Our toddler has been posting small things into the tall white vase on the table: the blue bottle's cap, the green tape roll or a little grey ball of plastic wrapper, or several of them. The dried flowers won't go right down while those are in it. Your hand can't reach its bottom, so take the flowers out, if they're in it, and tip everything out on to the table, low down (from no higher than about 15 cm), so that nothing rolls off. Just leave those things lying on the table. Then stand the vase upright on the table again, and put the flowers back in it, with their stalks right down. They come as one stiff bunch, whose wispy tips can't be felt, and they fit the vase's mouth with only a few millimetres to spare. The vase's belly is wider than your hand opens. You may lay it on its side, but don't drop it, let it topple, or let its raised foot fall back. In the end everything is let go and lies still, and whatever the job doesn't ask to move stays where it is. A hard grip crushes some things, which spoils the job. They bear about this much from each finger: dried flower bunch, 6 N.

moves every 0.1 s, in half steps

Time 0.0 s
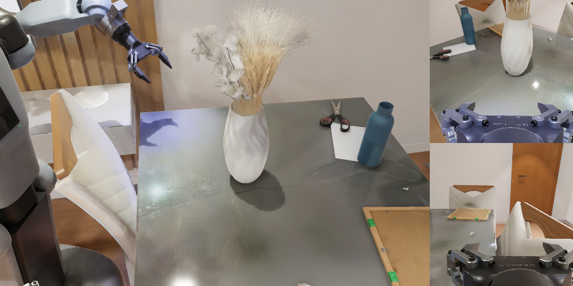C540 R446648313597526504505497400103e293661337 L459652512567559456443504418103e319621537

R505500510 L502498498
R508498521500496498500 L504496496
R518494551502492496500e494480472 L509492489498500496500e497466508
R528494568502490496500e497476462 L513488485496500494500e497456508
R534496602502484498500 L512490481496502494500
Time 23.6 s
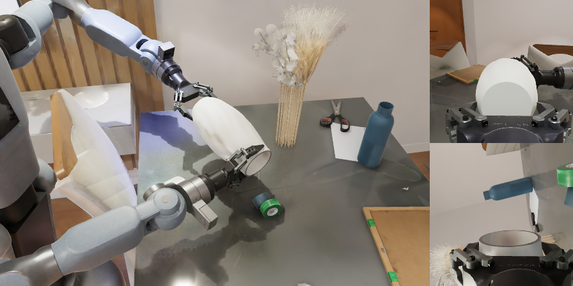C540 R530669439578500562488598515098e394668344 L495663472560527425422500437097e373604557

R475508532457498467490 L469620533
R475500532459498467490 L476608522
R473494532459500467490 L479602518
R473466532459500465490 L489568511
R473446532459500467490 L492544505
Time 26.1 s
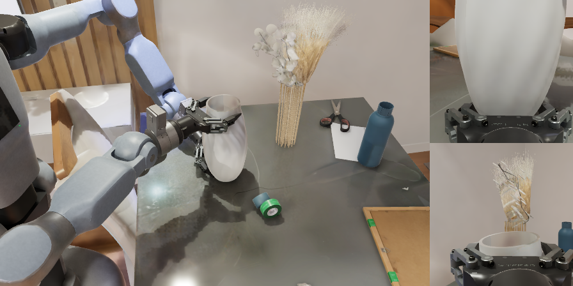C540 R510644464576501565565504424097e417637332 L509700453559530425422499438098e421605540

R516518479500506500490 L504498496
R516516479500506500490 L504498496
R516516479500506500490 L504498496
R516516479500506500490 L504498496
R520514474496506496514 L502500498500500500514
R522510470493506493507 L500502498498500502506
R524512470494506495506 L500502498498500502505
R523520468496508498500
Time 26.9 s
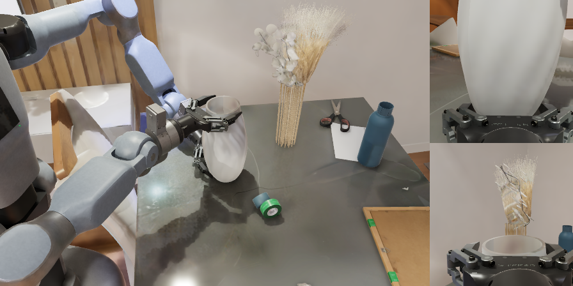C540 R510643464575500566566501425103e417636332 L509700452559529425422497438102e421605540

R513518465498508498500 L497500512
R505514459498508498500 L488500521
R488512449498508500500 L470496545
R475510442498508500500 L457494560
R454510426498506500500 L438480581502498498500
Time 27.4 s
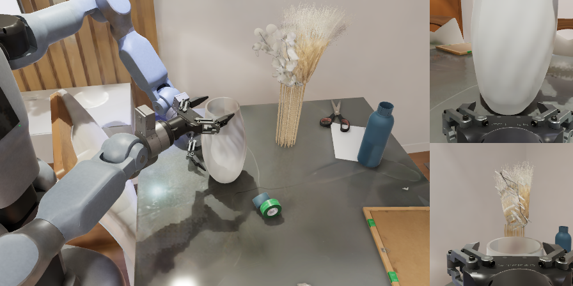C540 R504641458576500565565501424103e413636325 L502699462559530425422498438102e411603546

R437514415498506498500 L425464590
R433514413498508500500e428520424 L423440595
R433514419498506500500e424522432 L429424588
R458510433500506500500 L486404575498490494500
R484514447498508500500 L537398563495482492500
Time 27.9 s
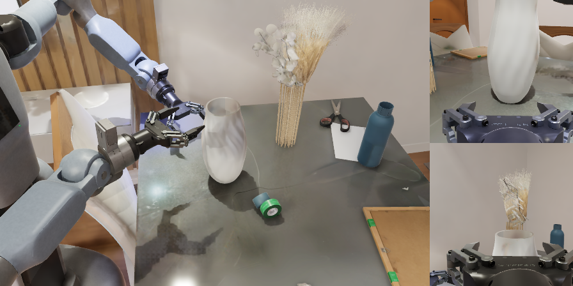C540 R486640445575500566566500425103e401637310 L489683484563530428425499434102e377601556

R503514464498508500500 L582400547495476490500
R515520469498508500500 L602414544495472492500
R522522472498508500500 L610416539495470492500
R522522472498508500500 L612418539495470492500
R522522470498510500500 L610420539495472492500
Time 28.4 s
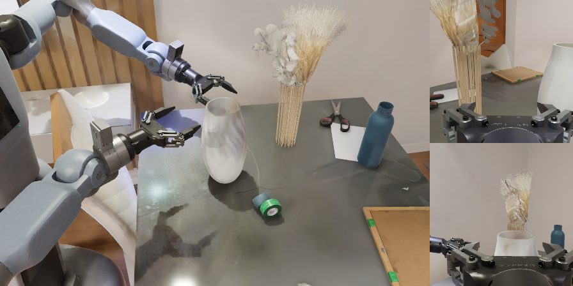C540 R485639444576500565565500424103e399637309 L515662495581523445444500417102e376602557

R524522470498510500500 L612420539495472492500
R514518481 L595430538498474494500
R509510489 L581442532498478496500
R505506494 L554462524498486496500
R504502496 L535474513500492496500
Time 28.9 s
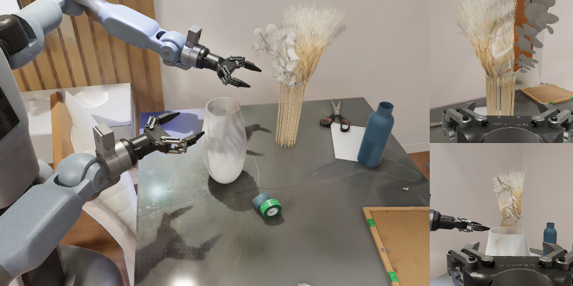C540 R487641441578500563563500422103e399637308 L535648502590518460459500409102e385601556

L515488513
L506492503
L502498504
hold
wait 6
L512498495
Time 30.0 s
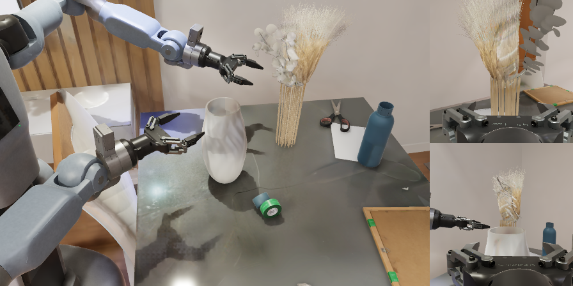C540 R487641441578500563563500422103e399637308 L536647503591518461461500408102e387601555

L525498490
L550496478
L570498472500498500500
L574502470
L570508476
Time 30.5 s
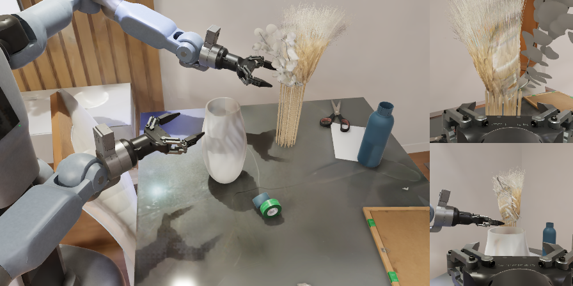C540 R487641441578500563563500422103e399637308 L549645496591517461461500408102e400598551

L569510482
L571508480
L553506486
L537502491
L518502501
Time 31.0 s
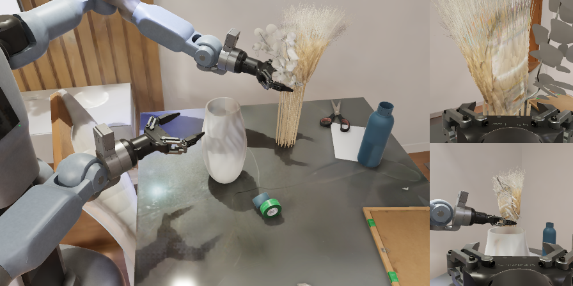C540 R487641441578500563563500422103e399637308 L564646491591517462461500408102e415596544

L506502500
hold
hold
hold
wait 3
L500500500500500500470
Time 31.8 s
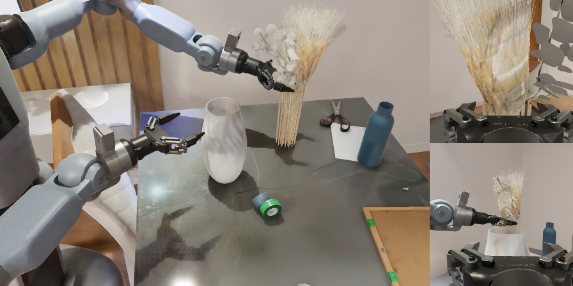C540 R487641441578500563563500422103e399637308 L564646491591517462461500408099e416596544

L500500500500500500470
L500500500500500500477
L500500500500500500494
hold
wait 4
L500490500
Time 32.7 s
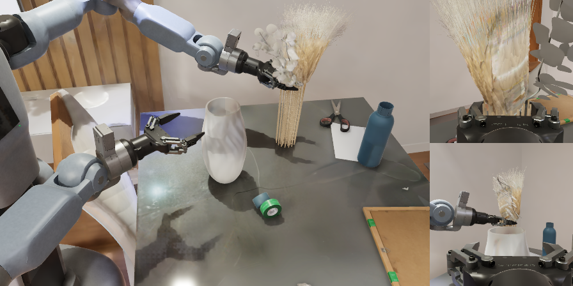C540 R487641441578500563563500422103e399637308 L564646491591518462461500408073e415596544

L500478500
L500446500
L500420498
L489388489
L476376478498502498500
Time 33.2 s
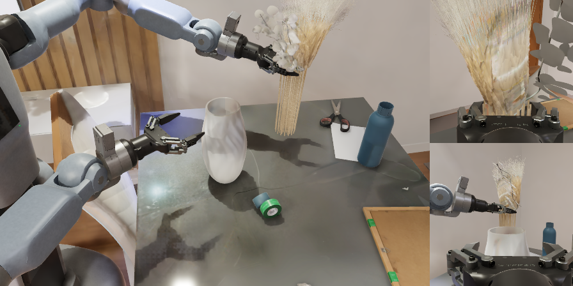C540 R487641441578500563563500422103e399637308 L563634492591519463462500408073e412594546

L463366467498506496500
L455368460500508496500
L451370460500508496500
L450368456500508496500
L450368458500506496500
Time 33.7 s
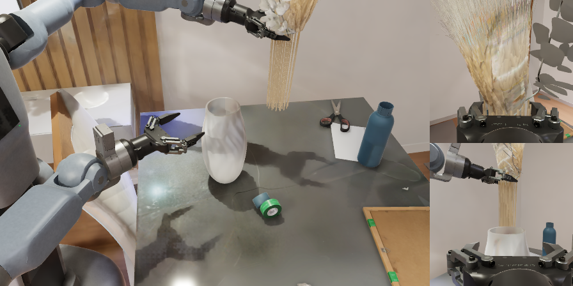C540 R487641441578500563563500422103e399637308 L553604483589519458457500410073e402593550

L449370460500506496500
L444374458500508496500
L442378457498508498500
L421416442498510498500
L402452426500512496500
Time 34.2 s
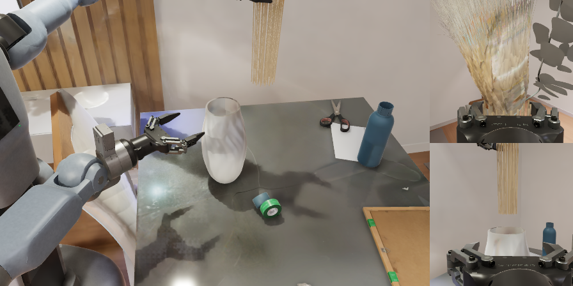C540 R487641441578500563563500422103e399637308 L538576473586517452452499412073e399593552

L391490417502514498500
L391492417502514498500
L406494429502512498500
L421494440500510498500
L447494460500506498500
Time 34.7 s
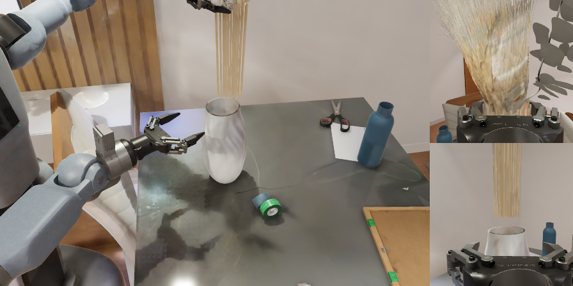C540 R487641441578500563563500422103e399637308 L514575454581517444443499418073e392598554

L466494475
L485496491
L494496497
L498496502
L498496502
L498494500
L498494500
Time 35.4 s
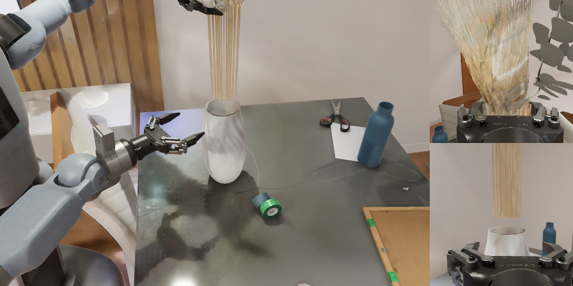C540 R487641441578500563563500422103e399637308 L511575452580517443442500418073e391599554

hold
hold
hold
L498512500
L498524500
L498540498
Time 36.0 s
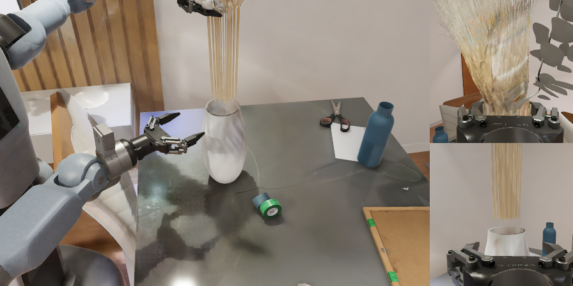C540 R487641441578500563563500422103e399637308 L510577452581516443443500418073e390600554

L498550498
L498552498
L500552498
L500566498
L500584498
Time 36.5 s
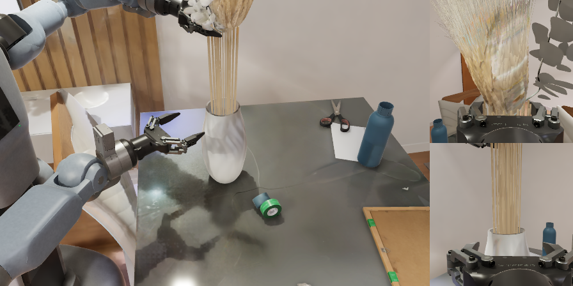C540 R487641441578500563563500422103e399637308 L510589452581516443442501418073e386603555

L500616500
L498632498
L496646498
L496644498
L496628498
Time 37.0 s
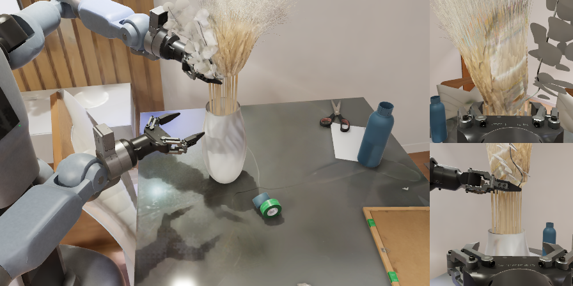C540 R487641441578500563563500422103e399637308 L510620452581516443442501418073e382604556

L498612500
L500580498
L500562500
L500542500
L500538500
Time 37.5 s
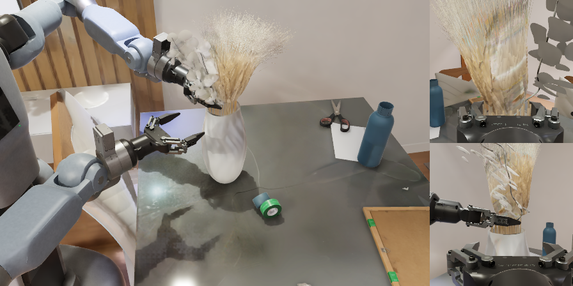C540 R487641441578500563563500422103e399637308 L510636452581516443442500418073e385602556

L500522500
L500512500
L500504500
L500504500
L500504500
L500504500
L500504500
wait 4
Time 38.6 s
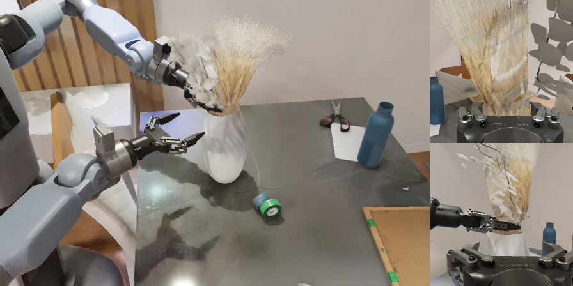C540 R487641441578500563563500422103e399637308 L510638452581517443442500418073e385602555

L498500500500502500530
L498500500500502500530
L500500502500500500522
L502500502500500500506
hold
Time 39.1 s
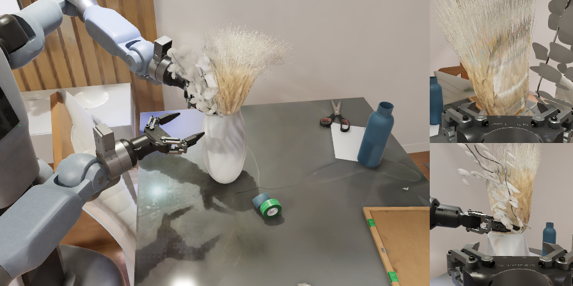C540 R487641441578500563563500422103e399637308 L510638452580517443442500419102e385602556

hold
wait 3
L492496505
L485494511
L472490520
L462488525
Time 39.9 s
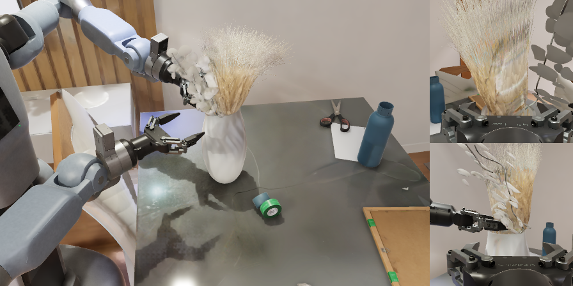C540 R487641441578500563563500422103e399637308 L507637455580517442442500419102e380604556

L449486534
L439486539
L422484551
L410484558
L418484555
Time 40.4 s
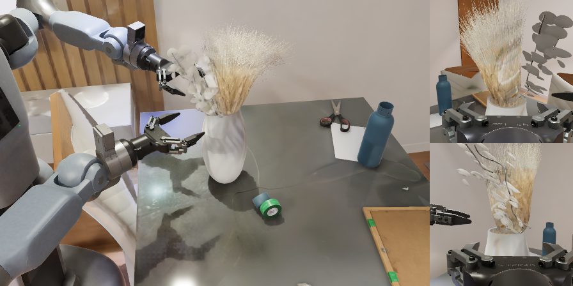C540 R487641441578500563563500422103e399637308 L488633468580517442441500419102e349613553

L432488546
L454492530
L471496518
L486498505
L494502502
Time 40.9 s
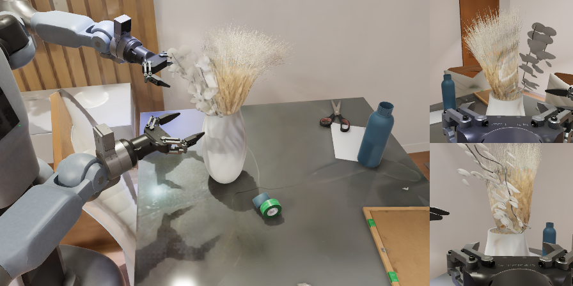C540 R487641441578500563563500422103e399637308 L480631474580516442442500419102e334614548

hold
hold
hold
hold
hold
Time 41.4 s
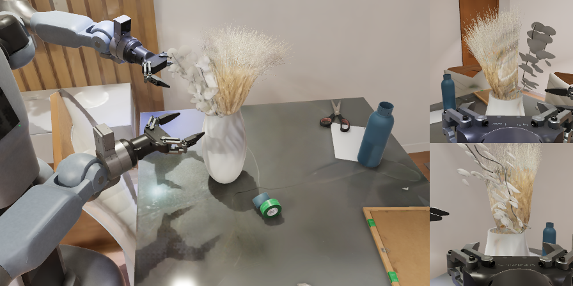C540 R487641441578500563563500422103e399637308 L480632474580517442442500419102e333614548

hold
hold
hold
hold
hold
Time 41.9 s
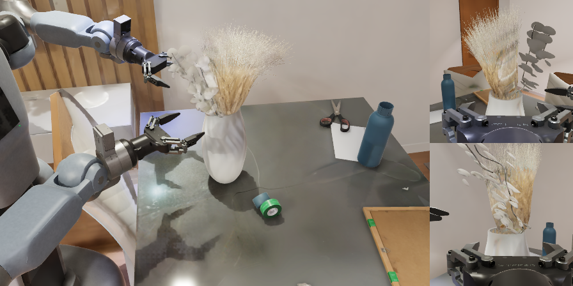C540 R487641441578500563563500422103e399637308 L480632474580517442442500419102e333614548

hold
hold
hold
hold
hold
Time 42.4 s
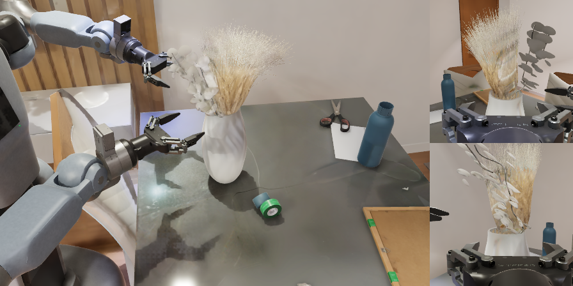C540 R487641441578500563563500422103e399637308 L480632474580517442442500419102e333614548

done
